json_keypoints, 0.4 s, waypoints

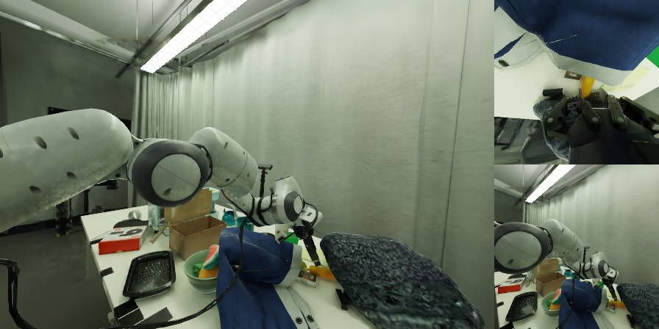R 847 -143 74, 34 -26 -90, 81 57 14, 48. Camera 184 -391 456, 72 69 -4, 69 -72 3
{"arm": {"points": [806.8, -111.5, 182.3, 819.4, -162.5, 69.1, 874.7, -124.0, 78.4]}}

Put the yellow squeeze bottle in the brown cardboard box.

{"arm": {"points": [824.0, -127.5, 125.5, 837.7, -177.0, 11.8, 893.0, -138.9, 22.2]}}
